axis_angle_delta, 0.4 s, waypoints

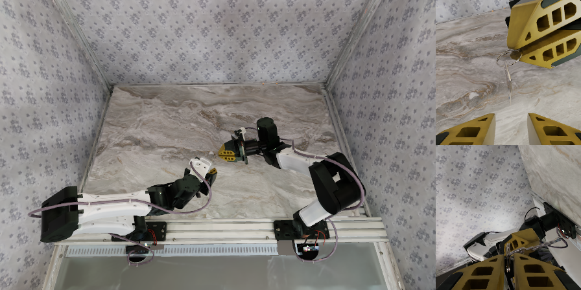R 236 -9 180, -13 98 -15, -36 -19 -91, 5. L 189 34 153, 76 -53 -38, -56 -83 3, 23. Camera -177 0 947, 51 0 -86, -1 -100 -1

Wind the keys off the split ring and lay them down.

right position: 0.5 -0.6 0.6; rotation: 0.43 0.11 -0.89 3.2; gripper: 0.0
left position: 0.2 0.1 0.9; rotation: -0.70 -0.71 0.08 3.0; gripper: 2.3
